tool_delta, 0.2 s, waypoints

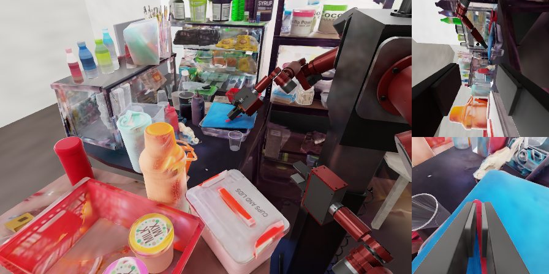R 113 563 989, -69 69 -20, -30 -2 95, 6. L 280 518 554, -37 -1 93, 4 100 3, 43. Camera 675, -1 57 82, 100 1 0

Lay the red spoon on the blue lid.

R494500504500500500499 L500500500500500500499
